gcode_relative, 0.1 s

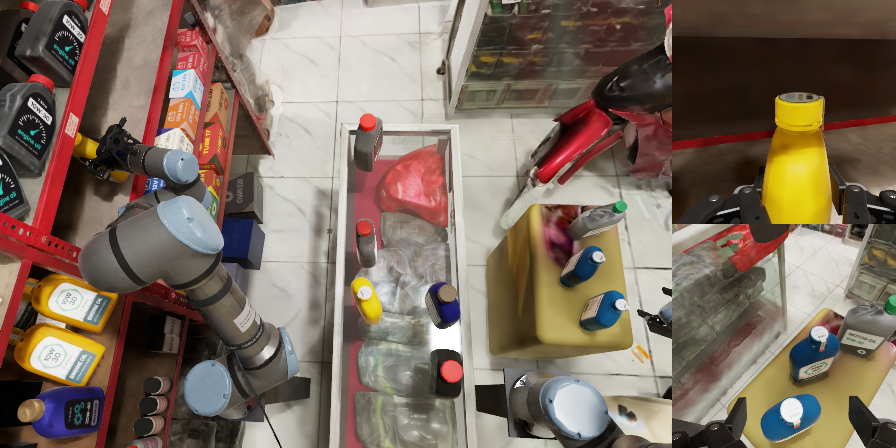R 256 -672 54, 49 41 -77, 64 -77 -1, 88. L 561 760 303, 25 95 -18, 97 -26 0, 55. Camera 20 2 1246, 34 11 -93, 5 -99 -10

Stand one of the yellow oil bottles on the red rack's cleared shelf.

T1 G91 G1 X0.0 Y0.0 Z0.0 A0.0 B0.0 C0.0 S87.5
T2 G91 G1 X-1.2 Y-4.1 Z1.0 A0.0 B0.0 C0.0 S87.4
